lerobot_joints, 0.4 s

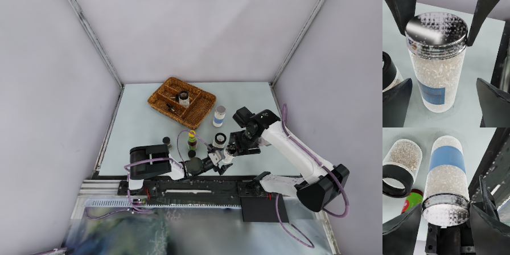R joints 31 71 66 -84 0 111, 157 -173 169, 3 1 -100, -98 -17 -3, 59. L joints -78 113 35 78 -14 0, 140 -145 109, 44 -90 0, -90 -44 0, 81. Camera -119 10 848, 50 3 -87, 1 -100 -2
{"right_j1.pos": 30.9, "right_j2.pos": 70.8, "right_j3.pos": 65.8, "right_j4.pos": -83.9, "right_j5.pos": -0.3, "right_j6.pos": 110.9, "right_grip.pos": 69, "left_j1.pos": -77.9, "left_j2.pos": 112.7, "left_j3.pos": 34.7, "left_j4.pos": 77.5, "left_j5.pos": -13.5, "left_j6.pos": -0.5, "left_grip.pos": 95}

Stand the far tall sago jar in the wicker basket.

{"right_j1.pos": 30.8, "right_j2.pos": 70.7, "right_j3.pos": 61.4, "right_j4.pos": -80.9, "right_j5.pos": -0.8, "right_j6.pos": 110.8, "right_grip.pos": 21, "left_j1.pos": -76.7, "left_j2.pos": 117.5, "left_j3.pos": 40.6, "left_j4.pos": 75.5, "left_j5.pos": -12.5, "left_j6.pos": 0.1, "left_grip.pos": 96}
